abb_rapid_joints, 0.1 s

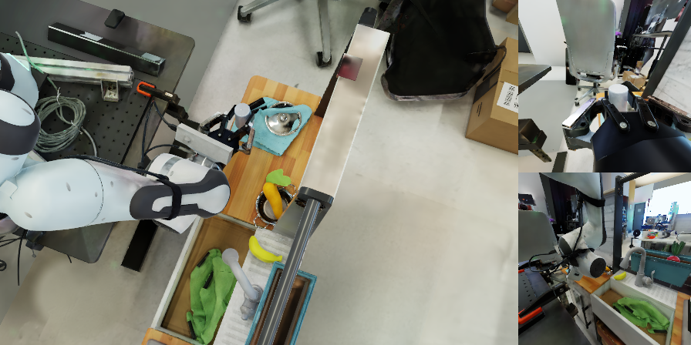R joints -42 68 35 -113 61 130 12, 506 191 111, 12 97 -22, 99 -10 9, 42. Camera 704 -201 1215, -9 23 -97, 93 38 0
MoveAbsJ [-41.7,67.9,34.6,-113.1,60.9,130.3,12.2], vmax, fine, tool0;
g_MoveTo 42.3;

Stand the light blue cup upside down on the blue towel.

MoveAbsJ [-42.6,75.5,35.3,-109.7,62.9,127.5,11.9], vmax, fine, tool0;
g_MoveTo 2.4;
